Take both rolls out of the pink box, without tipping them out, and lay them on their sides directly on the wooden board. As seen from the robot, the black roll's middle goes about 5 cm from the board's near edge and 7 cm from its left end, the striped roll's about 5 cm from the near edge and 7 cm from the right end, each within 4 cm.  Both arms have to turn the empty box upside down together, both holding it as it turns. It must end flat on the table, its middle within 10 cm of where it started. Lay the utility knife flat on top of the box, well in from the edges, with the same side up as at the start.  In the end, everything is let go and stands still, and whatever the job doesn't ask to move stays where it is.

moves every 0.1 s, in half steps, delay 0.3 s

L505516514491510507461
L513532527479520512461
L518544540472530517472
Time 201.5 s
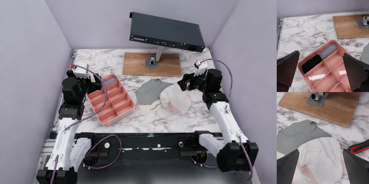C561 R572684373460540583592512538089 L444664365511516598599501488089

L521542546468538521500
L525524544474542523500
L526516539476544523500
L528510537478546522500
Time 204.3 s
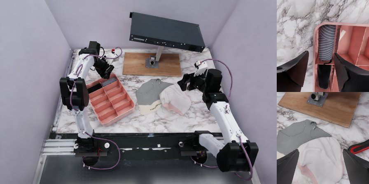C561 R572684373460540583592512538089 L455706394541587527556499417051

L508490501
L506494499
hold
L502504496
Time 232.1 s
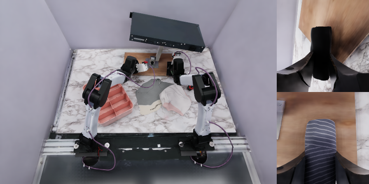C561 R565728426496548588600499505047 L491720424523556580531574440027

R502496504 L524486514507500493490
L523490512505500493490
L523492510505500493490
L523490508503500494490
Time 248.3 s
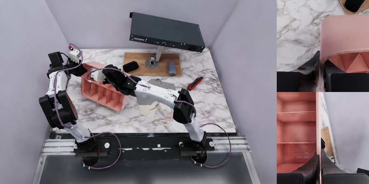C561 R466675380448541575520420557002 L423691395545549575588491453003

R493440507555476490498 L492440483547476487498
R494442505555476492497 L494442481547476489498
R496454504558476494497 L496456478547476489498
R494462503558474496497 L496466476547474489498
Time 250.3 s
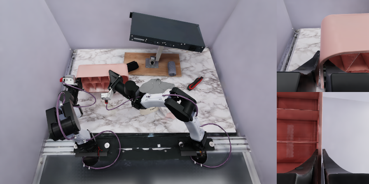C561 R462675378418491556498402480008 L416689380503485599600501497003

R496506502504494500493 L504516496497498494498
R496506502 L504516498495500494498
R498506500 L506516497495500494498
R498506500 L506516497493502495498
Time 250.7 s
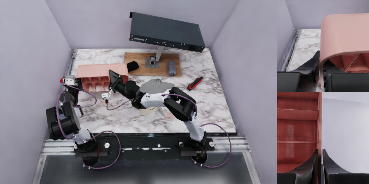C561 R462675378417489555499402478008 L416689380501484599600501499003

R498506500 L506516499493502495498
R498506500 L504516500493502495498
R498506500 L504514500493502495498
R498506500 L504516500493502495498
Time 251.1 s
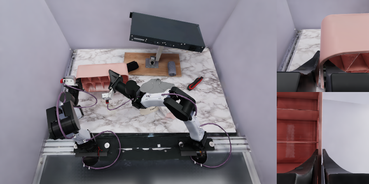C561 R462675378416488553499403477008 L415689380500483599600501501003

R498506500 L504514500493502495498
R498506500 L504514500494502497498
R498506500 L504512500496502496498
R498504500 L504510500
R498504500 L504510500
R498506500 L504510500
R498506500 L504510500
R498504500 L504510500
R498504500 L504510500
R498504500498500498540 L502510500
R498504500498500498540 L502510500
R500504500496500500540 L502508500
R504484502493502509536 L504510500
R509468471495502515532 L502510500
R510466441495502515520 L502510500
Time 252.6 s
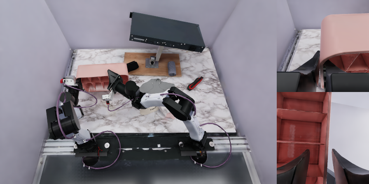C561 R461679378415492553494403475046 L415689380500483599600501501003

R512464438495502513500 L502510500
R518446422492502521500 L504510500
R530424420489506531500 L502508500
R544424421486510536500 L502508500
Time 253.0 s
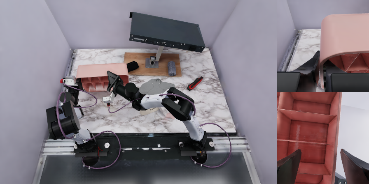C561 R461684375415496553490403477080 L415689380500483599600501501003

R548426419482510540500 L502510500
R550432416478512542500 L502510500
R554438420474512543500 L504508500
R556440422473514545500 L502510500
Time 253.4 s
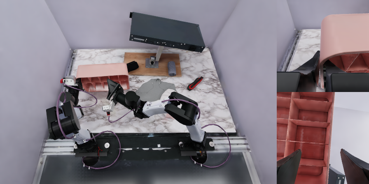C561 R462683362415497553493402482080 L415689380500483599600501501003

R556440422471514545500 L502508500
R558442424469514546500 L502510500
R549448447474512541500 L502510500
R551452446474514539500 L502508500
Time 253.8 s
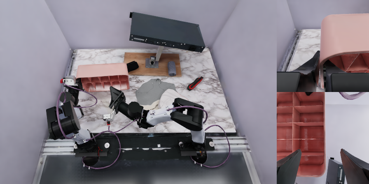C561 R467681348417494555502400492080 L416689380500483599600501501003

R552456444472514539500 L502510500
R555462430470514539500 L502510500
R556458418468512544500 L502510500
R558456422466512544500 L502510500
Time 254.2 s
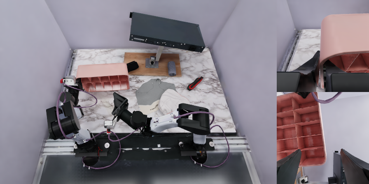C561 R472679337420491559513401502080 L416689380500483599600501501003

R561462427466514544500 L502510500
R561466429464514542500 L502508500
R561468429464516542500 L502508500
R561474427464514540500 L502510500
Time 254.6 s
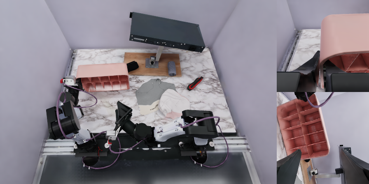C561 R477677323422489562523403512080 L416689380500483599600501501003

R553476450470514535500 L502510500
R554478456466514538500 L502508500
R554478460460516540500 L502510500
R546478495455514547500 L502508500
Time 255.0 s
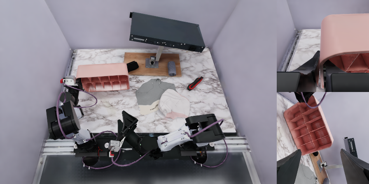C561 R483676310426487565535409522080 L416689380500483599600501501003

R534478535451514551500 L502510500
R524476576449516554500 L502510500
R516482591451514551500 L502508500
R509490586453510549500 L502510500
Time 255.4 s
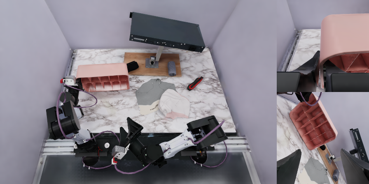C561 R488675303430487570548418532080 L416689380500483599600501501003

R500494576455506547500 L502510500
R494492573457502547500 L502510500
R492488573455502549500 L502508500
R489480571455502553500 L502510500
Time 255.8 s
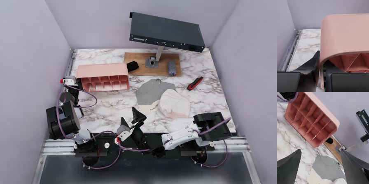C561 R491674317441488580567438541080 L416689380500483599600501501003

R487474570455502553500 L502510500
R487474570457502553500 L502508500
R487476570457502553500 L502510500
R489478571457502553500 L502510500
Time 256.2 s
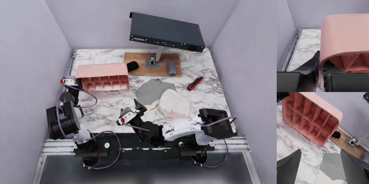C561 R491676330447494584579459546080 L416689380500483599600501501003

R489476571457502553500 L502510500
R489474571457502553500 L502510500
R489470570457504553500 L502510500
R489472570457504555500 L502510500
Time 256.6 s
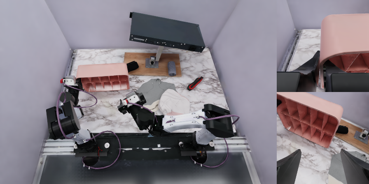C561 R490676343452500587586484548080 L416689380500483599600501501003

R487476570457504553500 L502510500
R487482572457504551500 L502510500
R485488572459504549500 L502508500
R483496570459504547500 L502508500
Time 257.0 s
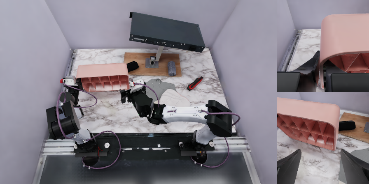C561 R490675355455507589589511544080 L416689380500483599600501501003

R483498568458504545500 L502510500
R483492570457506547500 L502510500
R486488574457506549500 L502508500
R485496566462506544500 L502510500
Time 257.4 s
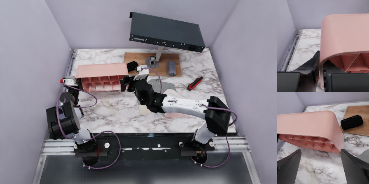C561 R489674368457514589586536536080 L416689380500483599600501501003

R484510556468504538500 L502510500
R483510530477502527500 L502510500
R482514516486500520500 L502510500
R483506508494502517500 L502508500
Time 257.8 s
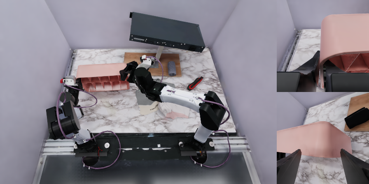C561 R488675380457523588579557523080 L416689380500483599600501501003

R485502510499502514500 L502508500
R485506512501502512500 L502508500
R489508511501502508500 L502510500
R493514509501502506500 L502510500
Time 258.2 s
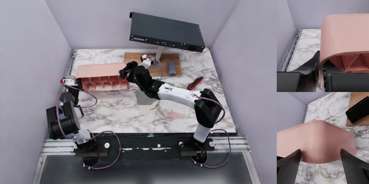C561 R486680382456527585575564518080 L416689380500483599600501501003

R495518507 L502510500
R497524506 L502508500
R499530506 L502510500
R498534504 L502510500
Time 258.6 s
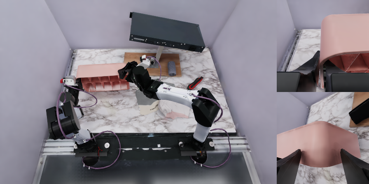C561 R485680383455525586573566519080 L416689380500483599600501501003

R500532504 L502510500
R502532502496504496500 L502508500
R504532502495502494500 L502508500
R504532502495502494500 L502510500
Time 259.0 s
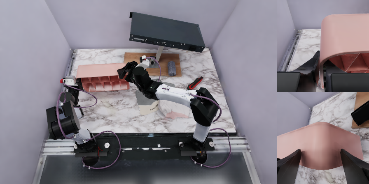C561 R484680383454522586571568520080 L416689380500483599600501501003

R504532502495504494500 L502508500
R504532500495502494500 L502510500
R504532500495502494500 L502510500
R504532502493502495500 L502508500
R504530500493502495500 L502508500
R504530498493502493500 L502510500
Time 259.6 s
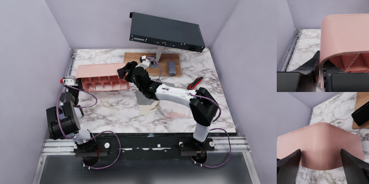C561 R483681384454521586570568520080 L416689380499483599600501501003

R504530498493500493500 L502510500
R504530498493500493500 L502510500
R504530498493500493500 L502510500496502496540
R504530498493500493500 L502508500496502496540
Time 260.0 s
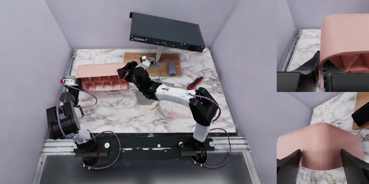C561 R483681384455521587570569520080 L416689380499483599600501501003

R504530496493500493500 L500498500500500502540
R503528494493500491500 L486444505522496516540
R503528494493500491500 L483422508530496521536
R503526494493498491500 L483422508530496521522
R504526496493498491500 L485422510530496521500
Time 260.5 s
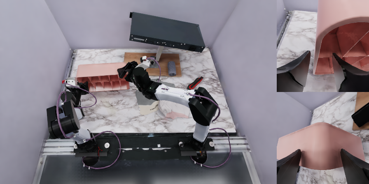C561 R483681385455520587569569520080 L418700379501500600599489498051

R504526496493498491500 L487424509530496521500
R503526494493500491500 L489432507526496517500
R503524494493500493500 L492448503522496514500
R503526494493500493500 L494466501513498509500
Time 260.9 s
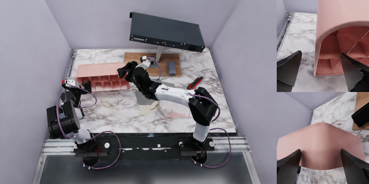C561 R483681385455520587569569519080 L418698379502497600600492498079

R506524495493500491500 L496482498508498503500
R506524495493498491500 L499490470
R506526495493498491500 L502492439
R506524495493498491500 L505500435
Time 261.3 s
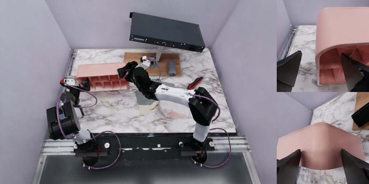C561 R484681385455520587569570519080 L417691380502487599600499498079

R503524494495500490500 L510508427485502494500
R503524494495498490500 L511518432473506489500
R503524494493498491500 L510536445466504485500
R506524495493500491500 L504530459456504484500
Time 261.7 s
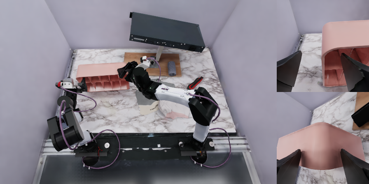C561 R484681385455520587569570519080 L415682373499477597600505502079

R503524494495500490500 L496538482442506480500
R503524494495498490500 L481522488433502479500
R506524495495500490500 L487530491444502480500
R506524495495500490500 L493530487444504482500
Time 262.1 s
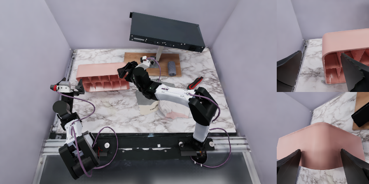C561 R484681385455520587569570519080 L416671364500477597599510502079

R504524496495500490500 L492536485440504480500
R506524495495498490500 L484508480440500482500
R504524496495498490500 L492514483452502483500
R504524496495498490500 L496518482450504481500
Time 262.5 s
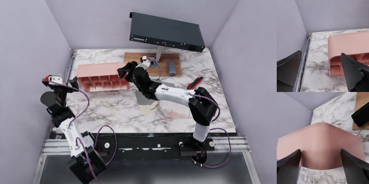C561 R484681385455520587569570519080 L412662362497492600599511503079

R504524496495500490500 L494524485443504476500
R504524496495500490500 L493516487447502475500
R504524496495500490500 L511538505456506464500
R504524496495498490500 L530584519459510450500
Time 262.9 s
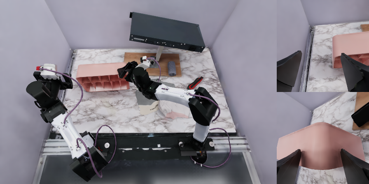C561 R484681385455520587569570519080 L409653360495507600599512504079

R504524496495498490500 L542606534461512438500
R504524496495498490500 L549594547469512433500
R504524496495500490500 L550578551475510432500
R504524496495500490500 L550574553477510430500
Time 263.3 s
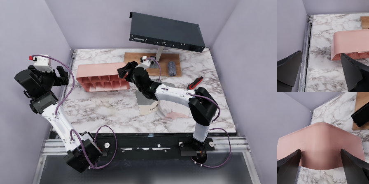C561 R484681385456520587569570519080 L407653362497523597600504502079

R504524496495500490500 L550564553479508432500
R504524496495498490500 L552562555481510432500
R504524496495498490500 L554566555481510436500
R504524496495498490500 L554566551483510437500
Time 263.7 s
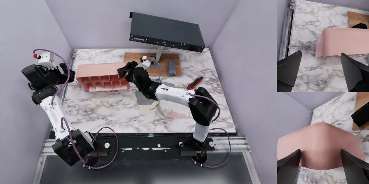C561 R484681385456520587569570519080 L411663370508534594597477500079

R504524496495500490500 L552578537487508453500
R504524496495500490500 L549594523488508463500
R504524496495498490500 L547594505489506473500
R504524496495498490500 L540582500492506481500
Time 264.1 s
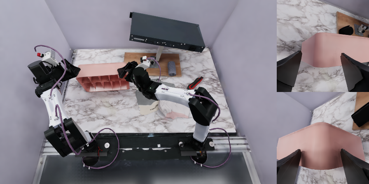C561 R484681385456520587569570519080 L415669378518535592589455499079

R504496496495498490500 L530558497492504485500
R503474494495498490500 L527550493491504487500
R503456494495498490500 L527552489484504486500
R503444494497498492500 L527552489482504486500
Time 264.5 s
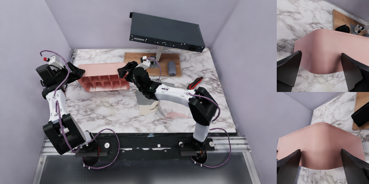C561 R484681385456520587569570519080 L418677381522533592585448498079

R503444494 L527552487482504486500
R504444496 L527552487482504486500
R502446496506498503500 L523550486482504486500
R502446496507498505500 L521550486481504488500
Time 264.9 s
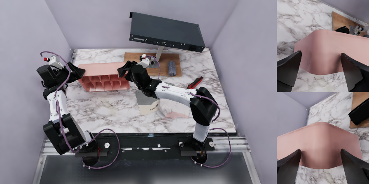C561 R484681385457527586573567515080 L419677381522531592586449496080

R502446496509498505500 L521550486481504488500
R502446496509498505500 L521550486481504488500
R500446496509498507500 L521548486481504490500
R500450498509500507500 L519548486481504490500
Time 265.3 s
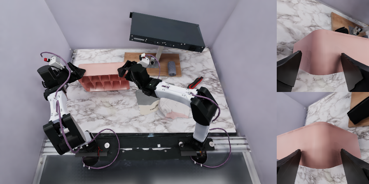C561 R484680385458529586574566515080 L419677381522530593585447496080

R496452500509500509500 L516548484481504492500
R492464503509500511500 L514546484481504492500
R490474503509500513500 L512546485481504492500
R490482503507500513500 L513544487483504492500
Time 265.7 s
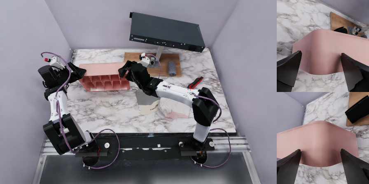C561 R485680384458531585576563515080 L420678382523530593584446496080

R490486503508500515500 L513544487483504492500
R490492503508500515500 L513544487483504492500
R492498503508502515500 L512544485481504492500
R492504503507502513500 L512546485481504492500
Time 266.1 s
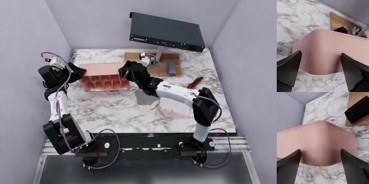C561 R486680384458531585577563515080 L420678382523530593584447496080

R494506503505502512500 L512546485481504492500
R494506503505502510500 L513544487483504492500
R494506503503502510500 L513544487483504492500
R494506503503502508500 L513544487483504492500
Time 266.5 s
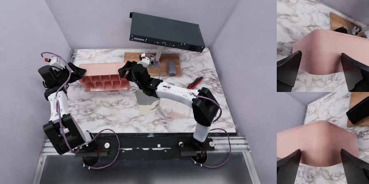C561 R485680384457529585575564517080 L420678382523529593584447496080

R494506503503502508500 L512546485481504492500
R494506503503502508500 L514546484481504492500
R496504502503502508500 L512546485481504492500
R496504502501502506500 L512544485483504492500
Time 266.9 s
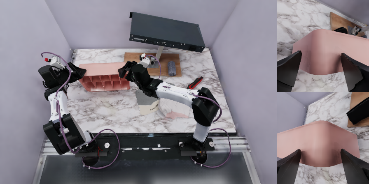C561 R485680384457528586575564517080 L420678382523529593584447496080

R496504502 L513544487483504492500
R496504500 L513544487483504492500
R498504502 L512544485481504492500
R498504502 L512544485481504492500
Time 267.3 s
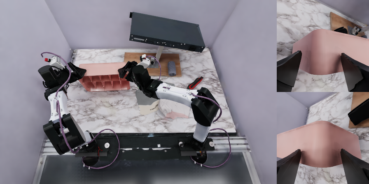C561 R485680384456526586573566518080 L420678382523529593584447496080

L512544485481504492500
L512544485481504492500
L512544485481504492500
L512544485481504492500
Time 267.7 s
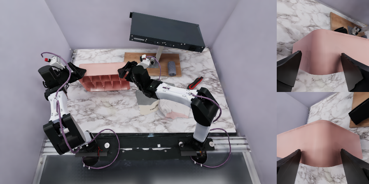C561 R484681384456525586572567517080 L420678382523529593584447496080

R501510506496498498500 L512544485481504492500
R499516508494498499500 L512544485481504492500
R497522512490496499500 L512544485481504492500
R497530514486494497500 L512544485481504492500
R495528513486494497500 L512544485481504492500
R495528507487492495500 L512544485481504492500
R470520487491486495500 L538534482481510492500
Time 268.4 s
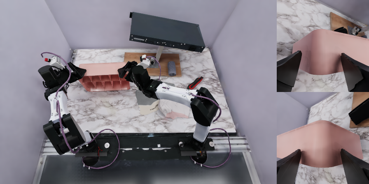C561 R484681384456525586572568517080 L420678382523529593584447496080

R445510472493482493500 L564524479479516490500
R426504462495478494500 L584516477479522488500
R432504445501476494500 L572516462485520492500
R438504422508470495500 L565518445493522491500
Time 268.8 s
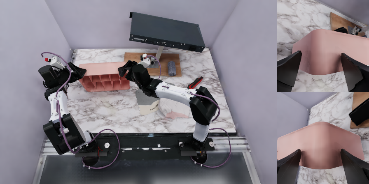C561 R484681386457526586571569515080 L421678382523530593584447496080

R441506396507460493500 L564520421495532492500
R445506375507450491500 L565520407495540494500
R447510363505442487500 L566524399494548497500
R447514357505438485500 L564528397494550497500
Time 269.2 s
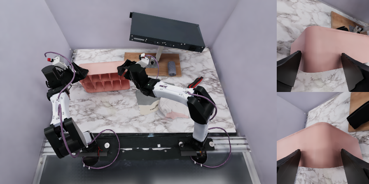C561 R484681387461524589574566514082 L423677380520530593587450498081

R449520357502436484500 L562532397496550500500
R449524359502436482500 L560534399496548500500
R448528365502436480500 L557538408496546502500
R448534371502438480500 L556542416496544504500
